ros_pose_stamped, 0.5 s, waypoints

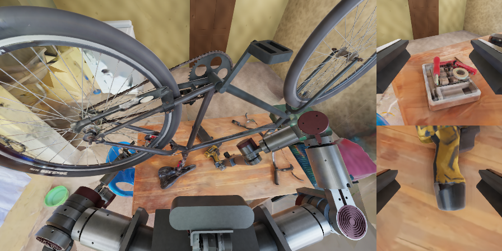R 391 -183 98, 42 23 -88, 44 -90 -3, 81. L 493 374 153, 90 -41 -15, -41 -91 0, 66. Camera -60 46 1019, 64 -1 -77, -1 -100 1
right_pose: {position: {x: 0.3911, y: -0.1829, z: 0.0980}, orientation: {x: -0.944, y: -0.215, z: -0.239, w: 0.068}}
right_gripper: {position: 0.0810}
left_pose: {position: {x: 0.4928, y: 0.3735, z: 0.1534}, orientation: {x: 0.741, y: -0.161, z: 0.638, w: 0.137}}
left_gripper: {position: 0.0656}

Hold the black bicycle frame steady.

right_pose: {position: {x: 0.2498, y: -0.0720, z: 0.1454}, orientation: {x: -0.901, y: -0.319, z: -0.137, w: 0.260}}
right_gripper: {position: 0.0820}
left_gripper: {position: 0.0662}
